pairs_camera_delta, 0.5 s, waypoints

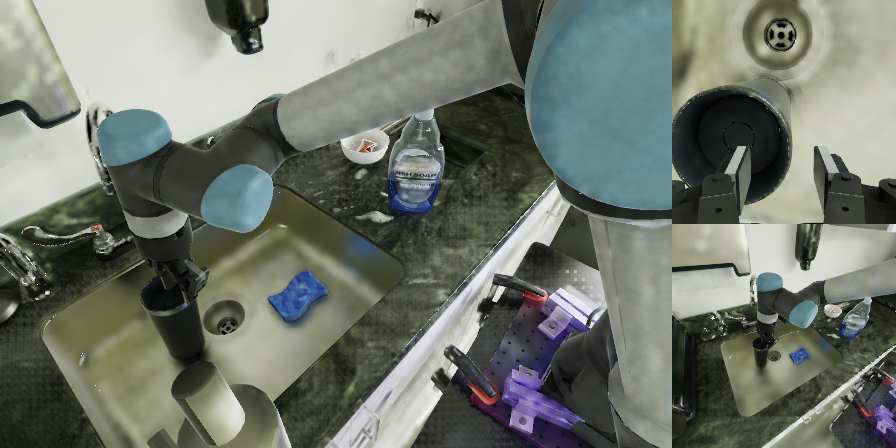R -254 101 652, -10 70 71, 84 44 -31, 37. Camera 576, -1 -72 -69

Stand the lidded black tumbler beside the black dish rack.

position x=-2 y=+26 z=+23 rotation rx=-0.4 ry=+0.7 rz=+0.4 grip=+1
